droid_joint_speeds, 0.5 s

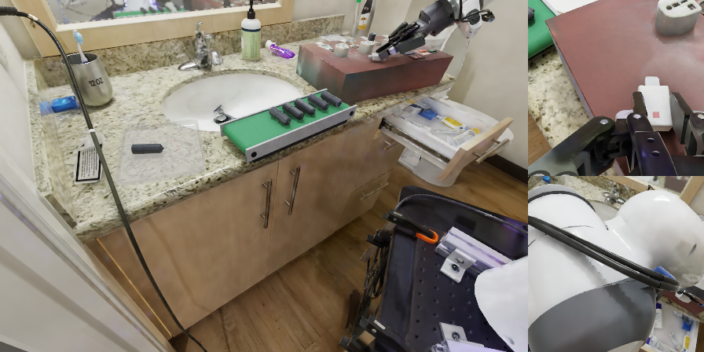R joints -57 25 -17 -108 60 108 50, 509 351 115, -32 69 -65, 92 40 -3, 24. Camera -309 314 354, 65 30 -70, 45 -89 4

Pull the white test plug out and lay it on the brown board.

[-0.03, -0.01, 0.03, -0.01, 0.00, 0.01, -0.01, 1.00]
